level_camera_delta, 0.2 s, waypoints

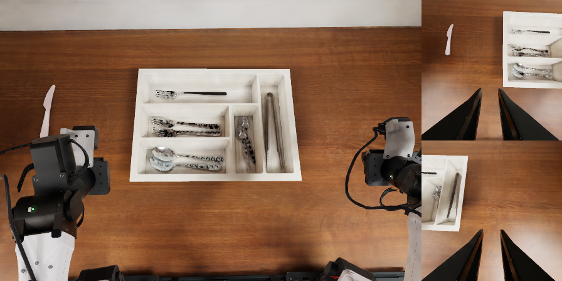R 358 702 242, -3 82 57, 100 0 4, 29. L -241 704 220, -2 83 55, 100 0 4, 29. Camera 886, 1 93 37, 100 -1 0

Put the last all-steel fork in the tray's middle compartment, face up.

done
